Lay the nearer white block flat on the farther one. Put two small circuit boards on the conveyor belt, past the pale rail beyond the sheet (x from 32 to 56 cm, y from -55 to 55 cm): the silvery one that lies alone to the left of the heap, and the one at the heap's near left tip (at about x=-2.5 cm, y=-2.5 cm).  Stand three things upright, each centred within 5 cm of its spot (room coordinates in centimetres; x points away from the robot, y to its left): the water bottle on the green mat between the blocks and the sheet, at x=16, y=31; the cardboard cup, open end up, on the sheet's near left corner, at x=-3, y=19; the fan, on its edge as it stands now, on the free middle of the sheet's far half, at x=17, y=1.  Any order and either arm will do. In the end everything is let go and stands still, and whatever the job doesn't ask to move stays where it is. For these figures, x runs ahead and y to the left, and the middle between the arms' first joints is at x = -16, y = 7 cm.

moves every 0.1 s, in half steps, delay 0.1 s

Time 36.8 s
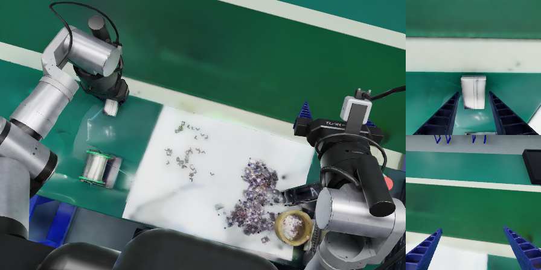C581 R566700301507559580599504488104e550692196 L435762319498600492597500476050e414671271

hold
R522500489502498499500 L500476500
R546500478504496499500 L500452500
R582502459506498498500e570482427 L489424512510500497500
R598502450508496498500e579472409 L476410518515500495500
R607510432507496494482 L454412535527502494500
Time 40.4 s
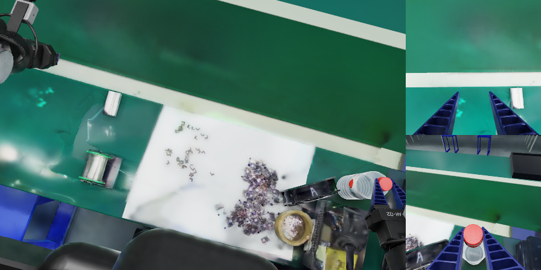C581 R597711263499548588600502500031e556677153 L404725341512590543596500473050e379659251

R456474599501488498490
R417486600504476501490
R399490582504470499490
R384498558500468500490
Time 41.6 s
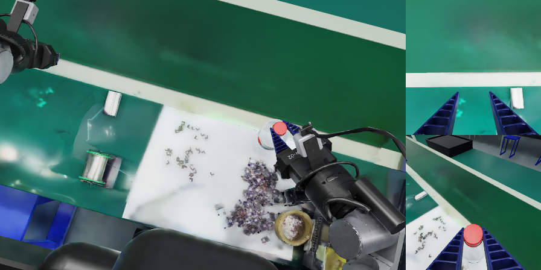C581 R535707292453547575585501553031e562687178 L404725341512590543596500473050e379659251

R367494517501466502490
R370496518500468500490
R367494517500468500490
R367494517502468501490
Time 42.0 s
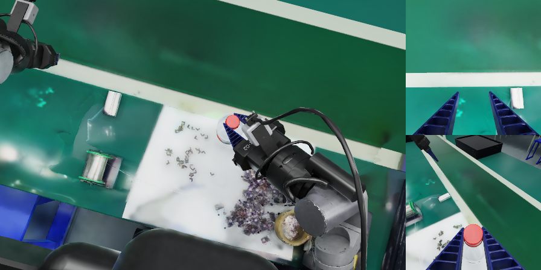C581 R509706295437548562571501571031e559690191 L404725341512590543596500473050e379659251

R367494517502468501490e496494583
R369498516500468500490e500488590
R371498516502468499490
R369496516501468502490
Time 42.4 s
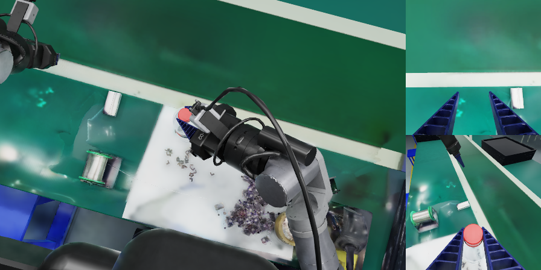C581 R482706298425547546553501585031e556689208 L404725341512590543596500473050e379659251

R369494514501468502490e472470600
R374496517500476500490e469466593
R377500516501484498490
R403512510500492500490
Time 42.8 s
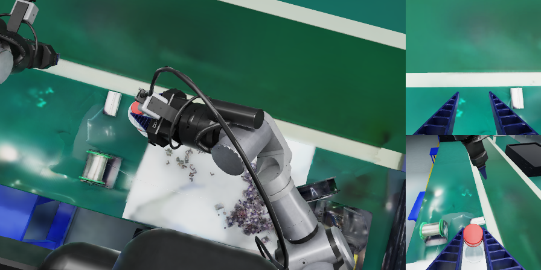C581 R457706301417547531536501593031e549684225 L404725341512590543596500473050e379659251

R431524508e476484530
R469532507e504486522
R486526502
R499516502502500499530
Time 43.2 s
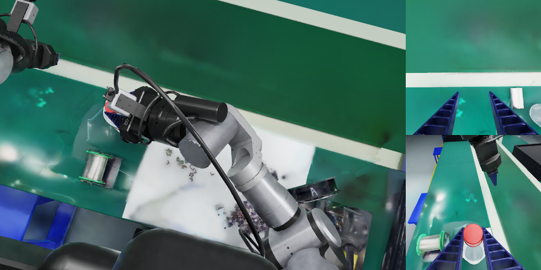C581 R444711302417547529534501594031e544681231 L404725341512590543596500473050e379659251

R500504500500500500530e524486516
R498498501501500502525e524486516
R502500499502500499506
R499502498
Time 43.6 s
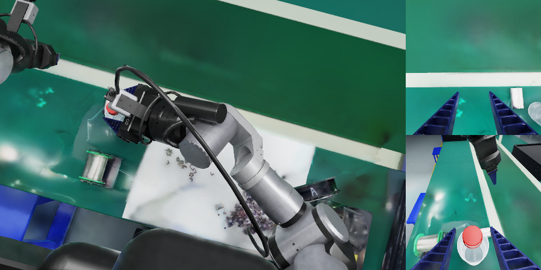C581 R444712303417546530534501594059e546680233 L404725341512590543596500473050e379659251

hold
hold
hold
hold
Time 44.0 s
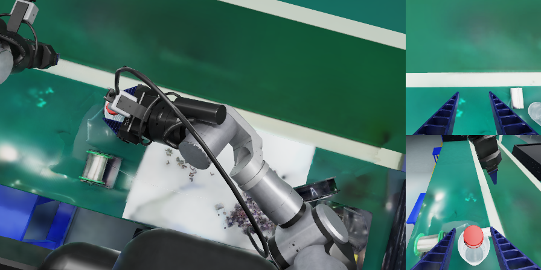C581 R444712302417546530534501594059e547680233 L404725341512590543596500473050e379659251

hold
R524488491
R547476482
R577478464490512488500
R596486450479524477500e569488486
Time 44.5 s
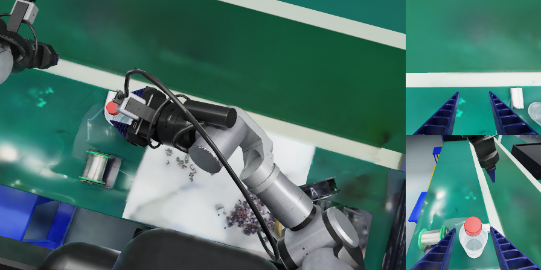C581 R451710300418549530536503593059e552680231 L404725341512590543596500473050e379659251

R594512437472528471500e556492483
R588542430471530467500
R577562423469532467494
R576568425470532469494
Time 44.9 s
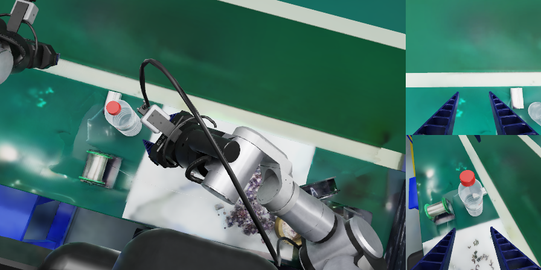C581 R471715287439571534558511581058e561680227 L404725341512590543596500473050e379659251

R574572426468532470491
R578574427467532468494
R576572425467532466492
R573572424467532468494
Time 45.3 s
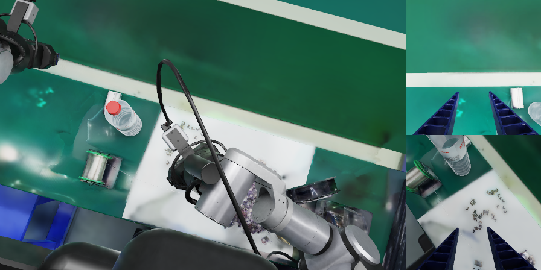C581 R488730273466590527578512561048e561682223 L404725341512590543596500473050e379659251

R573574424467534468492e501498502
R573578424467534466495e504494507
R567580430477520473500
R553582426485512486500
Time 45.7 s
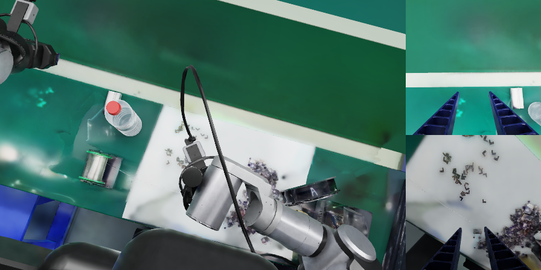C581 R502745258492599511592504539040e560683222 L404725341512590543596500473050e379659251

R536572433492506494500
R521558446e528500469
R508530471e520496490
R505510488
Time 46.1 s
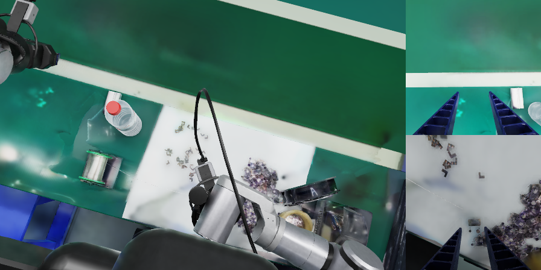C581 R509758246496600506594501535040e564684215 L404725341512590543596500473050e379659251

hold
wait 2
R501504502
R501510502
R502510499
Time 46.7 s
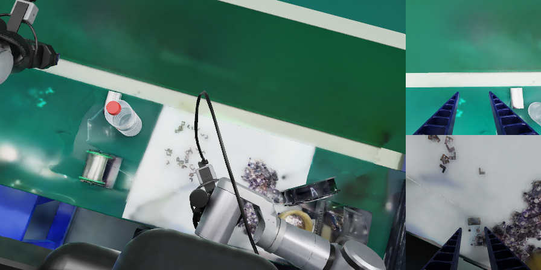C581 R509760246496600506594501535040e565684215 L404725341512590543596500473050e379659251

R502510499
R500510500e505494509
R500510500e507492510
R504510501
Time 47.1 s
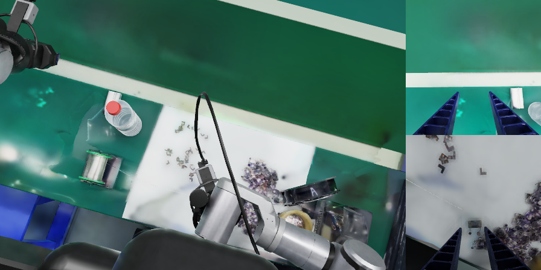C581 R508761246496600506594502535040e565684215 L404725341512590543596500473050e379659251

R504512499
R504508499
R502506499
R499506498
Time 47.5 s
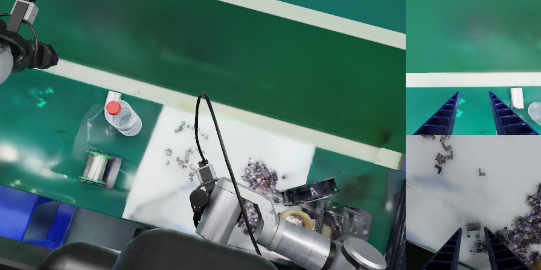C581 R509763246496600506594501535040e566683216 L404725341512590543596500473050e379659251

R501506498
R499504498e504494507
R499504498e505494509
R502504501
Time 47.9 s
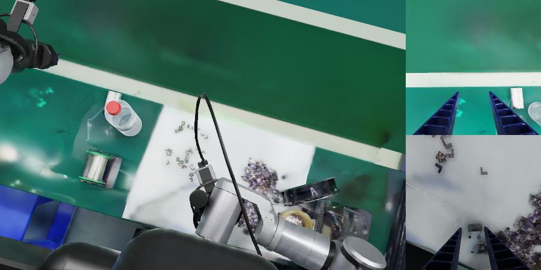C581 R508764246496600506594502535040e566683216 L404725341512590543596500473050e379659251

R504506499
R502504499
R502504499
R502506499
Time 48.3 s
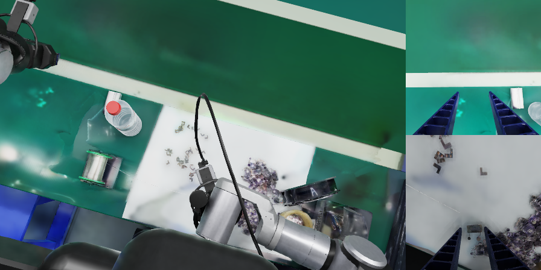C581 R509764246496600506594501535040e566683217 L404725341512590543596500473050e379659251

R500500500
hold
R500498500
hold
R500500500500500500461
R499500498500500500461
R499500498500500500475
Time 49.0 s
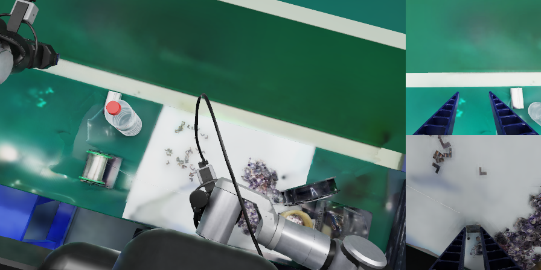C581 R509764246496600506594501535023e566683217 L404725341512590543596500473050e379659251

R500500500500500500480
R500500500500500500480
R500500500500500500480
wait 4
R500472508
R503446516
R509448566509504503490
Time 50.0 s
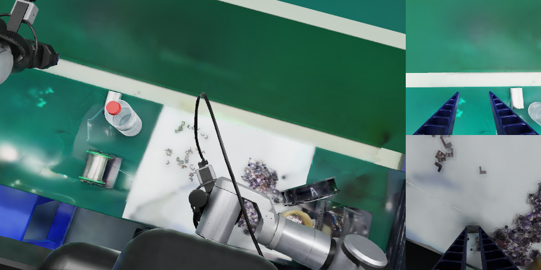C581 R509761246497600505593501536013e566682218 L404725341512590543596500473050e379659251

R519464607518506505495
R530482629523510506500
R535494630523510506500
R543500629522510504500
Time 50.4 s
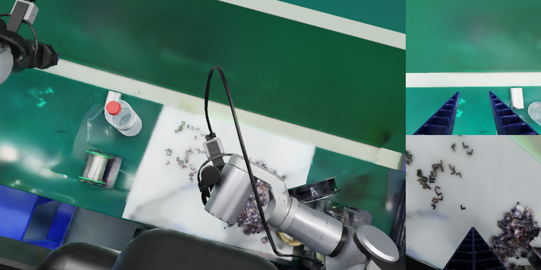C581 R512755267493598518595501532000e569679223 L404725341512590543596500473050e379659251

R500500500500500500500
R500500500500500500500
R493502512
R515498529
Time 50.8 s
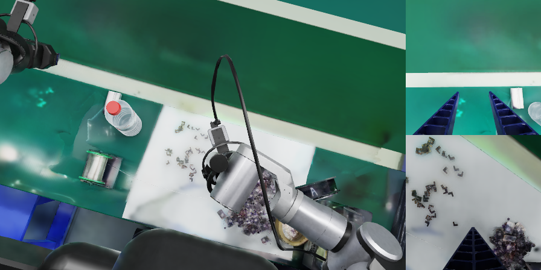C581 R514755275491597523595501531000e569678224 L404725341512590543596500473050e379659251

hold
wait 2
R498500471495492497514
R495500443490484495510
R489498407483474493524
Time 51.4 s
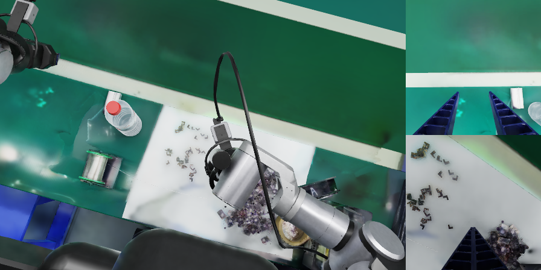C581 R515755274492597522594500533007e570677225 L404725341512590543596500473050e379659251

R487498385478468490516
R486502377478464490515
R487508379478464490506
R490522403483476493500
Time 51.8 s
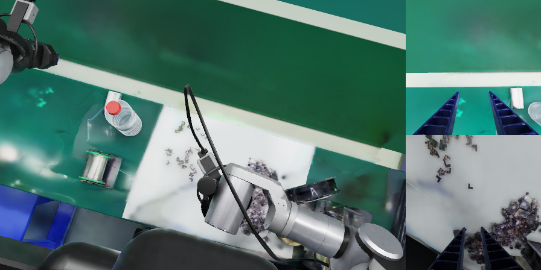C581 R513755251497600506585500553030e570678223 L404725341512590543596500473050e379659251

R492534431491486497500
R498524465498494499500
R498508486
hold
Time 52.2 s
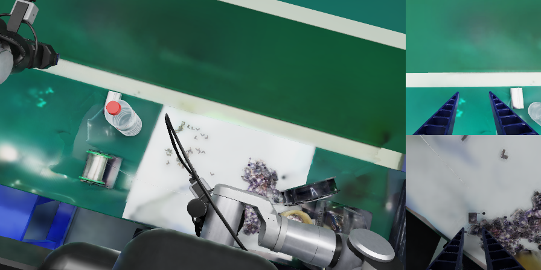C581 R512759239499600500579501561031e569680220 L404725341512590543596500473050e379659251

hold
hold
R498504501
R497508503
R497510503
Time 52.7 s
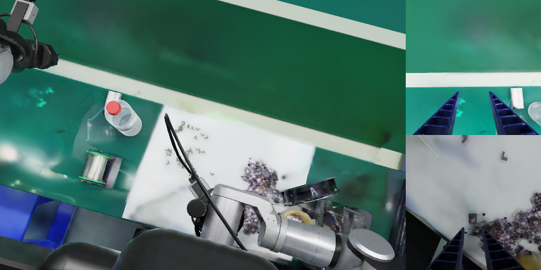C581 R512760239499600500579501561031e569680220 L404725341512590543596500473050e379659251

R497510503
R497510503e496494516
R499510502e497492518
R501510504
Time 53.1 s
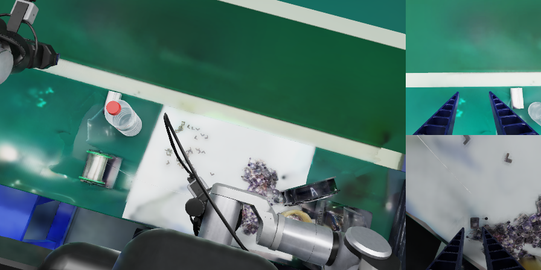C581 R510762240498600500579501561031e568680221 L404725341512590543596500473050e379659251

R502512499
R500508500
R500506500
R500506500
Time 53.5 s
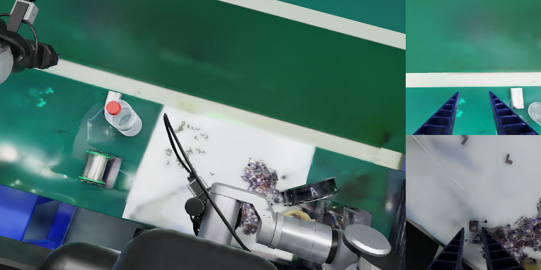C581 R511763240499600500579501561031e568680222 L404725341512590543596500473050e379659251

R502506499
R500504500e499494511
R499504498e499494511
R502504501
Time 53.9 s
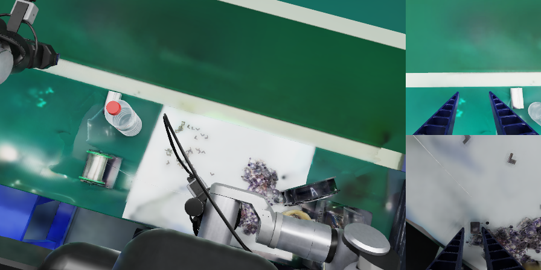C581 R510764240498600500579501561031e567679223 L404725341512590543596500473050e379659251

R504506501
R502504501
R500500500
hold
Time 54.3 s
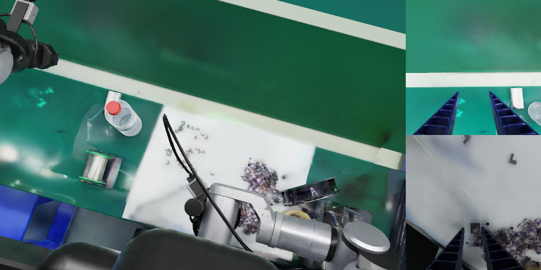C581 R510765240498600500579501561031e567679223 L404725341512590543596500473050e379659251

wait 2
R502500499500500500469
R500500500500500500469
R500500500500500500482
R500500500500500500490
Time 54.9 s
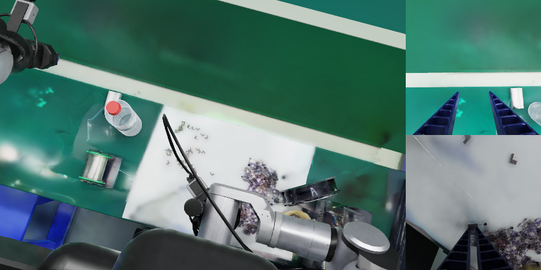C581 R510765240499600500579501561011e567679224 L404725341512590543596500473050e379659251

R500500500500500500490
R500500500500500500490
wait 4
R502476508
R502450514
R503448560509506503490
R506460596515514508490
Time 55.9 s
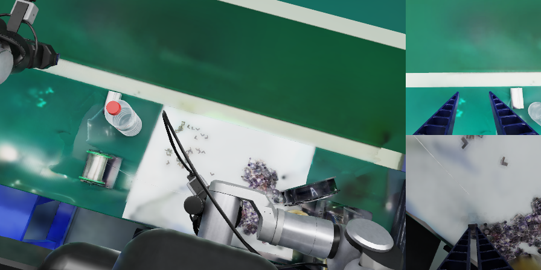C581 R511759242498600501580501561011e568677225 L404725341512590543596500473050e379659251

R515478621519518509490
R519492626521520508490
R529498625521522508490
R535498623522522510490
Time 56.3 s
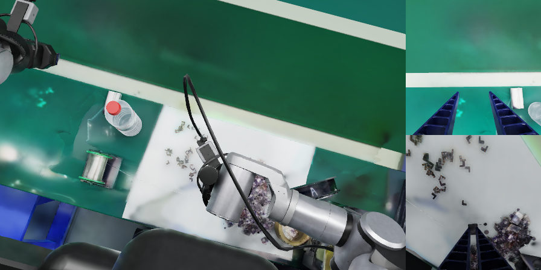C581 R513755266493599514586499550011e571674229 L404725341512590543596500473050e379659251

R541498623521520508490
R540500621521520508490
R542500621521522508490e492506500
R546502618521522508490e485508500
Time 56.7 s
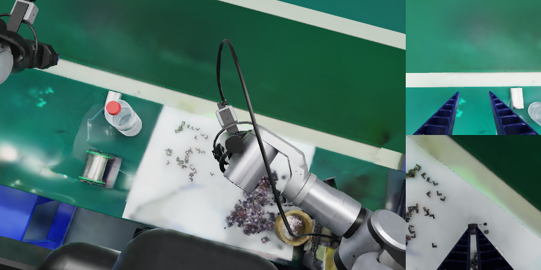C581 R520755291490595531593498537011e572672230 L404725341512590543596500473050e379659251

R543504615520522511490
R548504617519520509490
R545506616519520509490
R543510610519520507490
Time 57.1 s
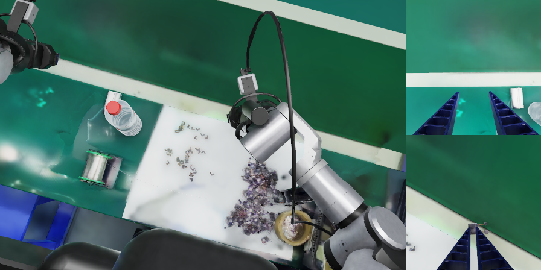C581 R528755315489588546597500524011e568672233 L404725341512590543596500473050e379659251

R532530574509512503490
R522544546
R512542519
R508530506
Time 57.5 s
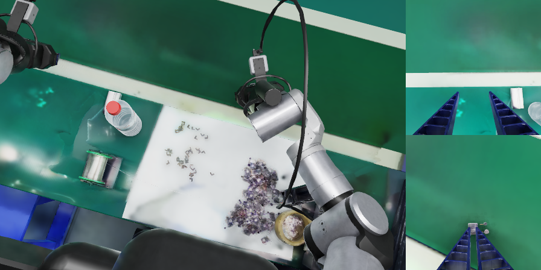C581 R534761329490585552598501517011e560671239 L404725341512590543596500473050e379659251

R502516499500500500516
R500508500500500500516
R499504498500500500513
hold
